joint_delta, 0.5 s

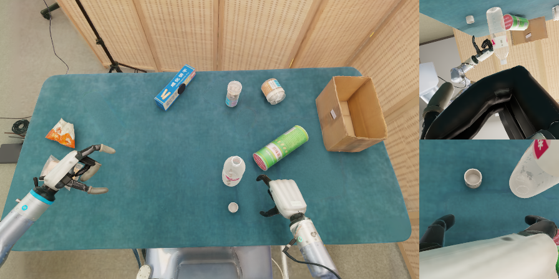R joints 27 -82 3 -120 -54 76 -38, 322 -165 77, 6 56 -83, 99 7 11, 89, tips -1 79 136, -7 152 141, -18 81 92, -32 81 77, -46 84 65. L joints -40 -71 30 -68 81 96 -73, 369 271 208, -7 -98 -17, 97 -10 21, 90, tips 9 72 137, 21 153 147, 26 73 91, 37 79 72, 53 79 64. Camera 221 -15 798, 37 2 -93, 1 -100 -1

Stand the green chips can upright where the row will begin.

R715656503613583344379507t500501500i500500500 L500500500500500500500506t500500500i500500500
